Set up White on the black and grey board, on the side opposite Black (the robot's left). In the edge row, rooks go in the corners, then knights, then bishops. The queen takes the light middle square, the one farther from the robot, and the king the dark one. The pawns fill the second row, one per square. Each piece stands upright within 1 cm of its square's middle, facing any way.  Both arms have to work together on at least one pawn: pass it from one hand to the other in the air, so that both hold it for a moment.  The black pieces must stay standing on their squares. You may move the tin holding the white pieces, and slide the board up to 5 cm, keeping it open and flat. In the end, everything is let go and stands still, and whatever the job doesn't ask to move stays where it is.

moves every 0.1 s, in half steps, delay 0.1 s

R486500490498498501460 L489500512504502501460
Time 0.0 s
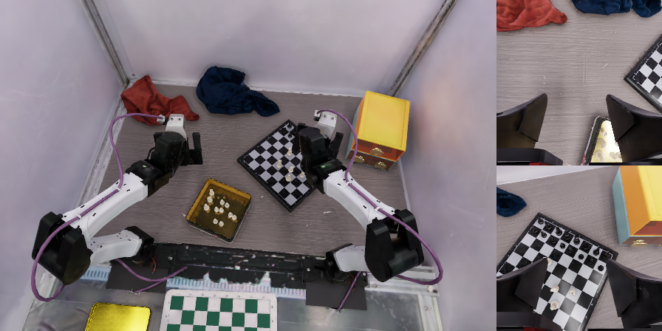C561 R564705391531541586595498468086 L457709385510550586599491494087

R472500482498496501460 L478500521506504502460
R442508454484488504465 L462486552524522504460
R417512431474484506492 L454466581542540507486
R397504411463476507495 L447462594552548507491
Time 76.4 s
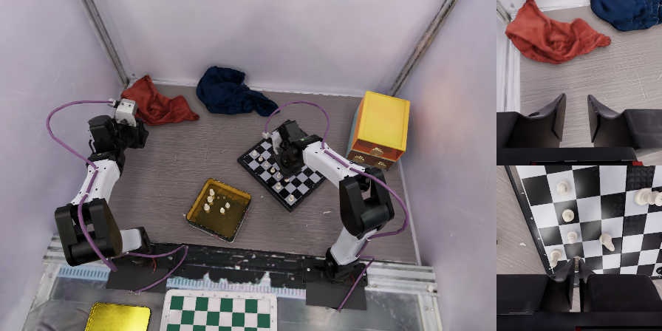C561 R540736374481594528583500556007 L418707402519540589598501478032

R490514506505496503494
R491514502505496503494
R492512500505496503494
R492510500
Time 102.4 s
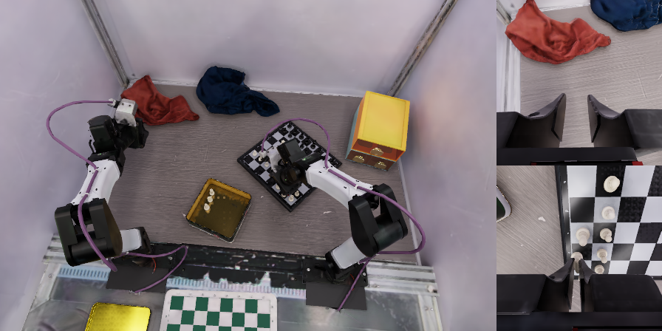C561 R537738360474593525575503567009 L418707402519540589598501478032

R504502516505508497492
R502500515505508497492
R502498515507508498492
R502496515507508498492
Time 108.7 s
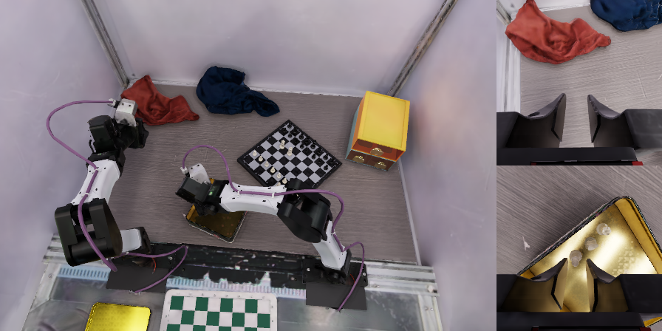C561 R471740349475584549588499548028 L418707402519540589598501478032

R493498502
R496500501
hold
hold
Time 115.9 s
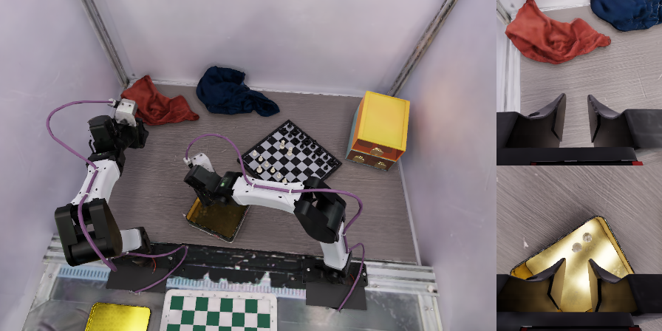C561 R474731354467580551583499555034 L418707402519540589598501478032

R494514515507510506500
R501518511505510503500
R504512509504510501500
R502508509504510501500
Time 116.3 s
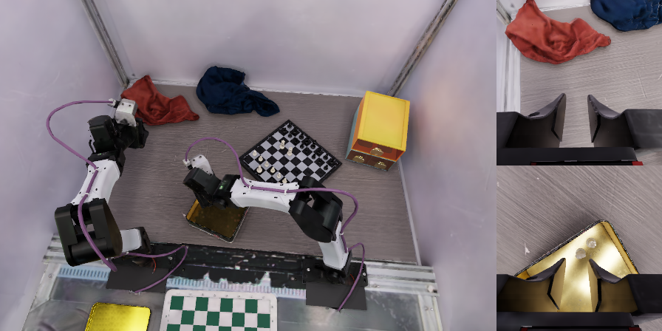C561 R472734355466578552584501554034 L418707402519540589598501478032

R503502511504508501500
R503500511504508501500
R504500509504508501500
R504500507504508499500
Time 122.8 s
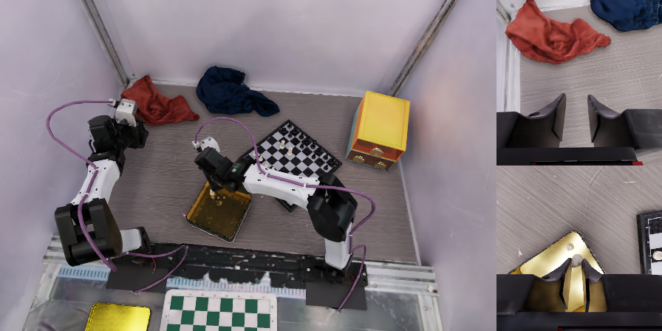C561 R482721366465576554584501554016 L418707402519540589598501478032

R612506587501472496490
R603510589504472499490
R595502597507474504490
R571518583511480507490
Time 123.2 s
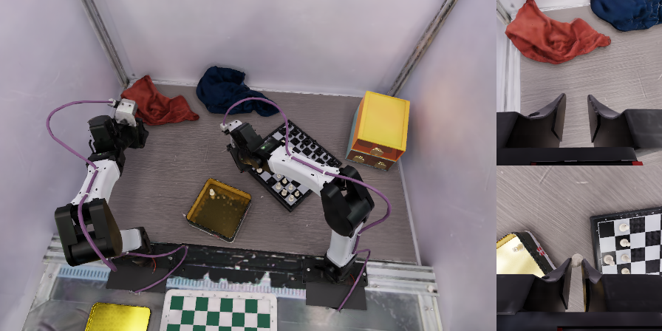C561 R502724381465580550582500557016 L418707402519540589598501478032

R549538565511484507490
R519554532507486504490
R497560512503488503490
R486554507503490503490
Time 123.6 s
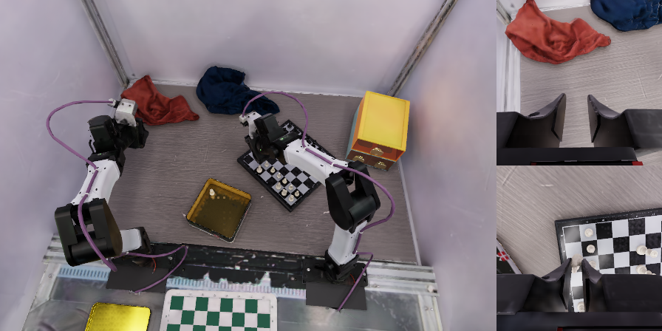C561 R514728391463578551581499559016 L418707402519540589598501478032

R488548505503492503490
R490538506503494503490
R491530504501494502490
R491526504501494502490
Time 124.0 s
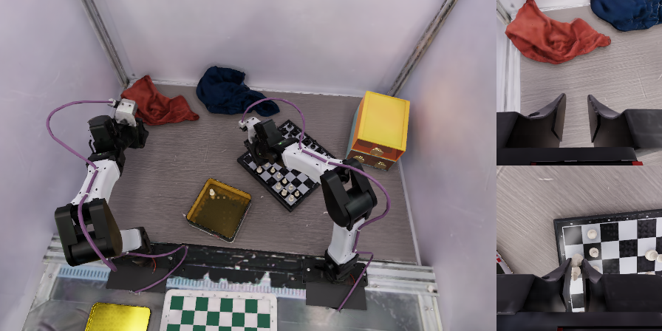C561 R513733391462578550580500560016 L418707402519540589598501478032

R493526502
R494528500
R496528499
R494524498
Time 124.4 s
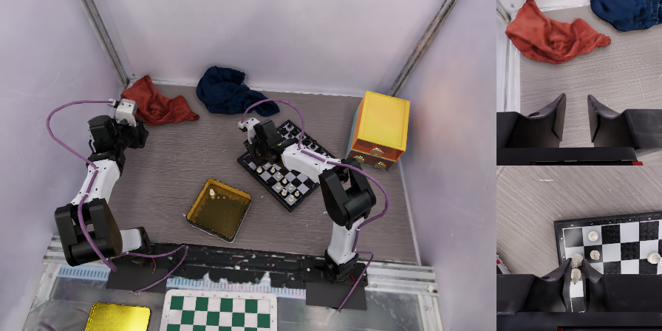C561 R513734391461577551579500561016 L418707402519540589598501478032

R496522499
R494520498
R496520499
R496520499
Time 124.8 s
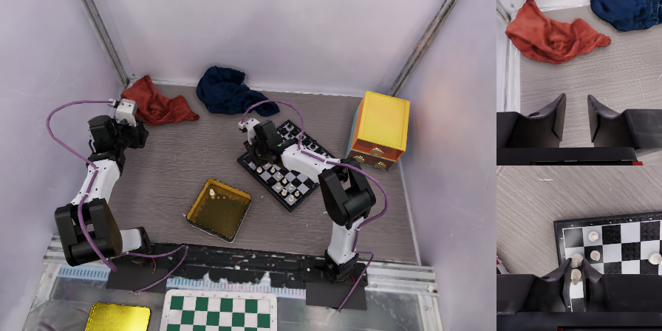C561 R512735391461577551579500561016 L418707402519540589598501478032

R496518499
R496510499
hold
R499496502
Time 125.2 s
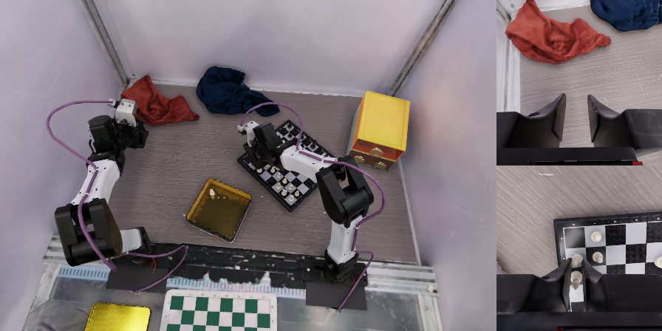C561 R512738391460577549578500562016 L418707402519540589598501478032

R499496502
hold
hold
R500498500500500500515
R500498500500502500515
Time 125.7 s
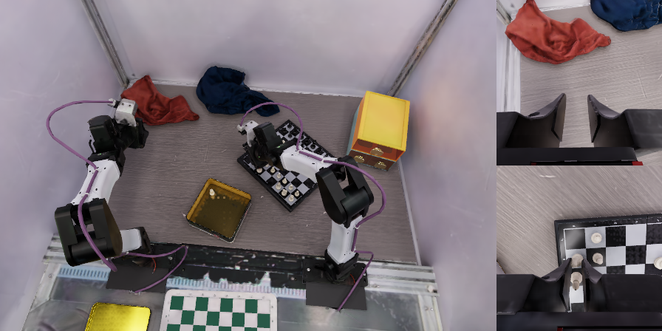C561 R512737391460577550578500563016 L418707402519540589598501478032

R500498500500502500514
hold
hold
hold
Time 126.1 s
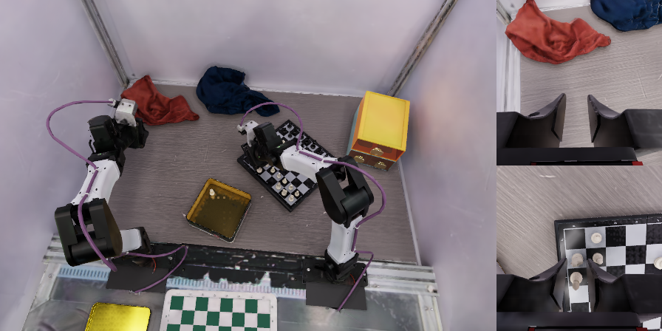C561 R512737391460577550578500563030 L418707402519540589598501478032

hold
R500482500
R500466500
R497432489497498497500
R492398481497496497500
R452376463502490501494
R416374441505484503494
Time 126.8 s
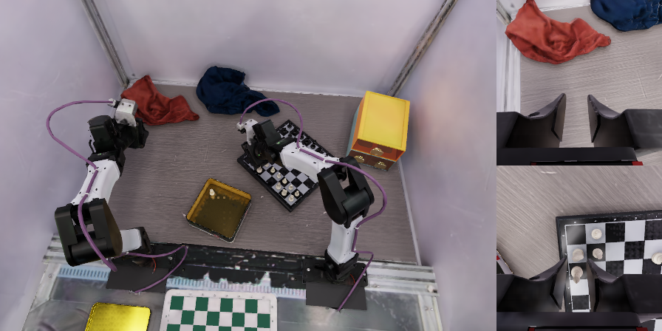C561 R512733390461579547578501563030 L418707402519540589598501478032

R386408414505478503495
R376444406501476502500
R380470407500478500500
R380476413502480501500
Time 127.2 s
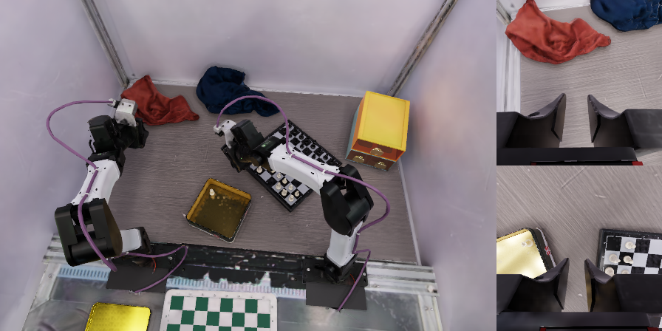C561 R493721377453577542567500574024 L418707402519540589598501478032

R384502429503482503500
R390536436501484502500
R433564464502492501500
R463572492502498501500
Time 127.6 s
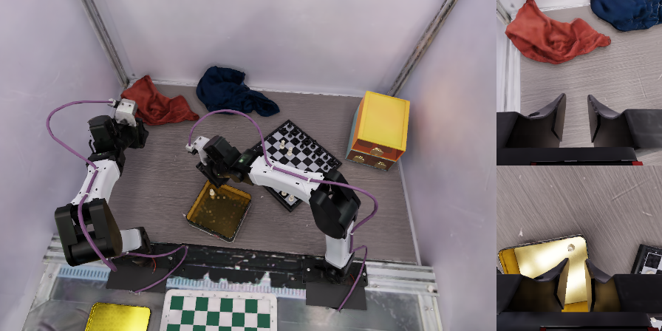C561 R475723363447577535555501583024 L418707402519540589598501478032

R487556509
R497544512504506501500
R497534512504506501500
R499528510502506501500
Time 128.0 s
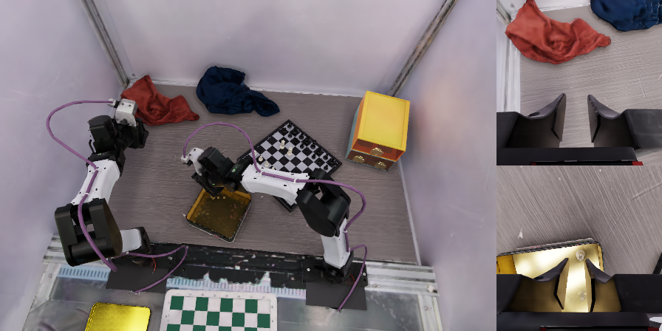C561 R473732361446578533554501584024 L418707402519540589598501478032

R500522508
R502518507
R502514507
R502512507
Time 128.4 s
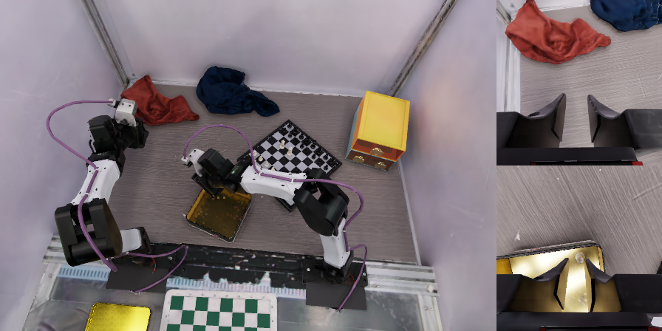C561 R472733361446577534554501584024 L418707402519540589598501478032

R503512505
R505508503
R503504503
hold
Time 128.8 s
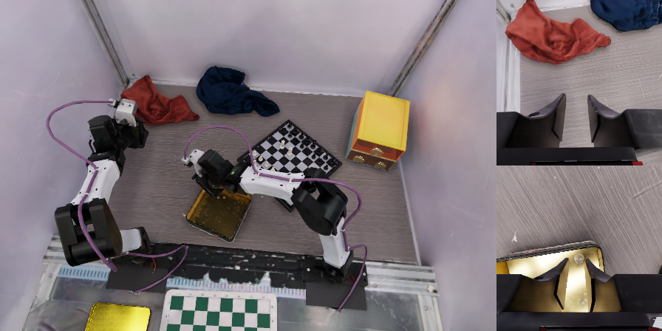C561 R472735362447577535555500583024 L418707402519540589598501478032

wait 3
R501508502
R503516503
R501522502
R499526502502500501500
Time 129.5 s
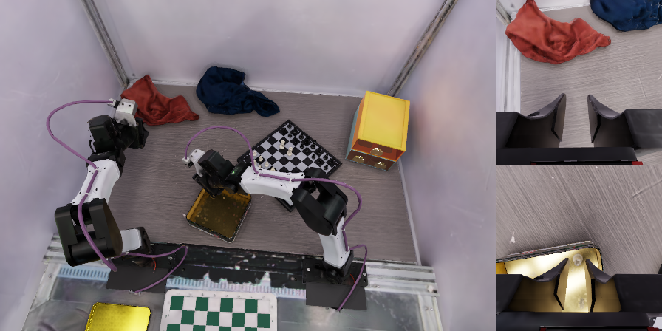C561 R473736362447577535556500583024 L418707402519540589598501478032

R498524501
R498522499
R496512499
R496506501
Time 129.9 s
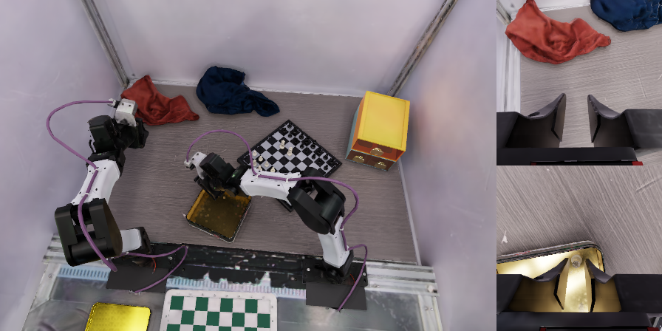C561 R473740362448577536556500583024 L418707402519540589598501478032

R496500501
R496500499
hold
hold
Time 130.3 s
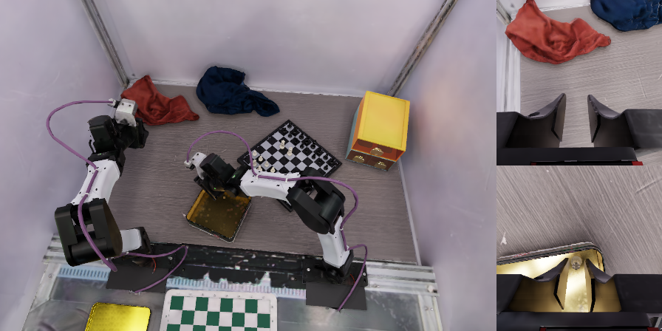C561 R473740363447577536556500583024 L418707402519540589598501478032

hold
hold
hold
R499502498499498498476
R498500499499498498476
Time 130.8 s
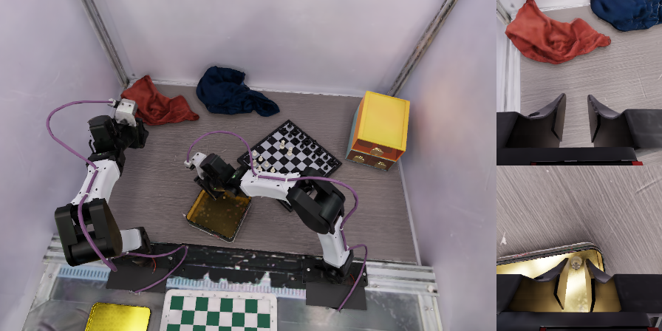C561 R473740363447577536556500583020 L418707402519540589598501478032

R500500500498498499485
R500500500498498499491
R498500499498498499491
R499500498498498499491
R499482498
R497462497
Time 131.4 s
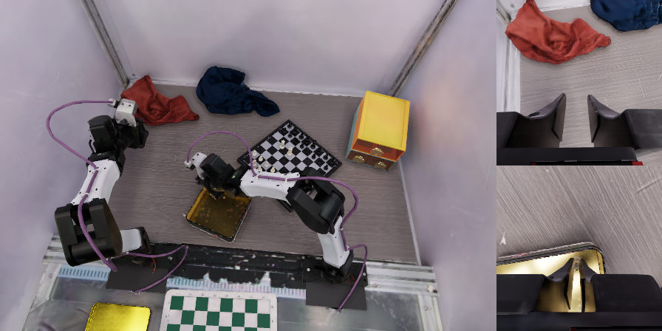C561 R473740363447577536556500583010 L418707402519540589598501478032

R506426491497502495491
R511388488495504495491
R526356511498510499491
R543332534503516505491
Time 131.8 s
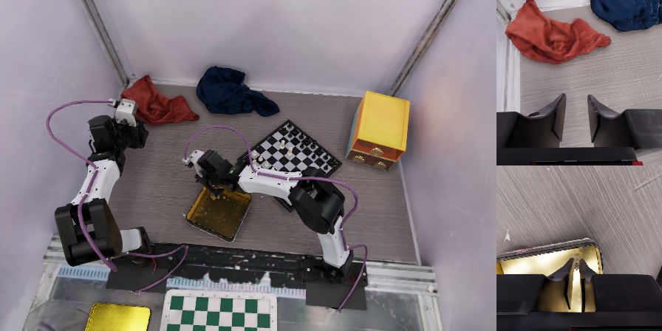C561 R474736362451580534556500583010 L418707402519540589598501478032

R573352571506522508491
R597386602508528508491
R618432618507528506491
R621458616505526505491
